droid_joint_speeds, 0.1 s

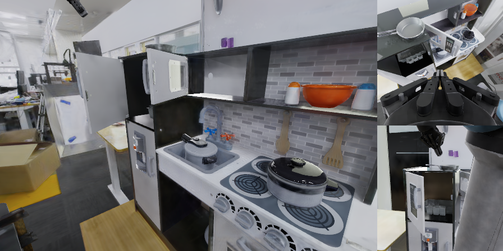R joints -144 -107 90 -88 -122 63, 321 235 465, 49 -29 -82, -52 -85 -1, 1. Camera 152 -359 282, 68 68 -28, 71 -71 0

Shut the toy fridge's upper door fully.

[-0.06, -0.05, 0.05, -0.04, 0.05, -0.04, 1.00]
